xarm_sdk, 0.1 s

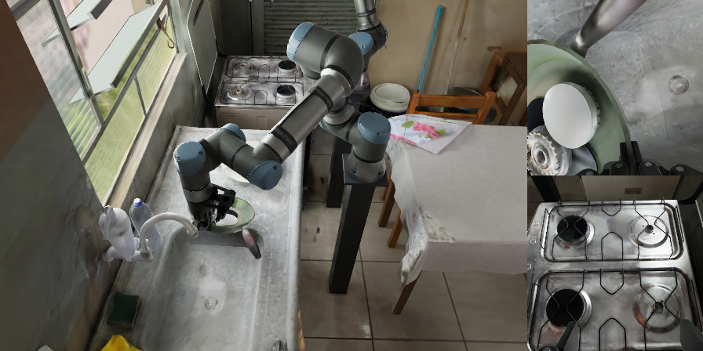R 469 -618 223, 0 51 -86, 100 0 0, 87. L 523 718 143, -2 -7 -100, 26 96 -7, 6. Camera 288 1430 1109, 6 -69 -72, -100 -8 -2
right.set_servo_cartesian([469.3, -617.6, 222.9, -179.7, -30.6, 89.8])
right.set_gripper_position(847)
left.set_servo_cartesian([523.0, 717.9, 143.2, -175.9, -0.1, 164.8])
left.set_gripper_position(63)

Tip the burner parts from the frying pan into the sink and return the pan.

right.set_servo_cartesian([469.2, -617.5, 222.9, -179.7, -30.6, 89.9])
left.set_servo_cartesian([522.8, 727.7, 148.0, -179.4, 0.1, 164.8])
left.set_gripper_position(1)
